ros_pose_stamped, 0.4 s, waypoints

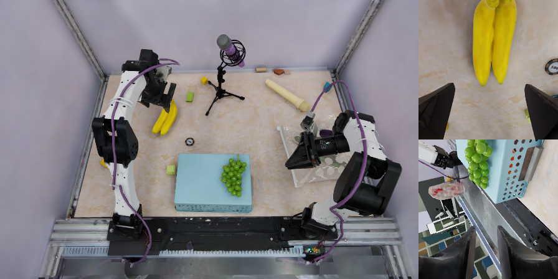R 180 -231 182, 3 88 -48, 5 -48 -88, 25. L 453 245 140, 29 -9 -95, -30 -95 -1, 84. Camera -159 13 964, 48 3 -87, 0 -100 -3
right_pose: {position: {x: 0.1799, y: -0.2308, z: 0.1825}, orientation: {x: -0.859, y: -0.014, z: -0.026, w: 0.511}}
right_gripper: {position: 0.0247}
left_pose: {position: {x: 0.4534, y: 0.2446, z: 0.1402}, orientation: {x: 0.976, y: -0.150, z: 0.153, w: 0.021}}
left_gripper: {position: 0.0839}

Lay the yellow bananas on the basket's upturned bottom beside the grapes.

right_pose: {position: {x: 0.1772, y: -0.2301, z: 0.1850}, orientation: {x: -0.859, y: -0.010, z: -0.020, w: 0.512}}
right_gripper: {position: 0.0243}
left_pose: {position: {x: 0.4638, y: 0.2426, z: 0.1314}, orientation: {x: 0.975, y: -0.150, z: 0.159, w: 0.025}}
left_gripper: {position: 0.0836}
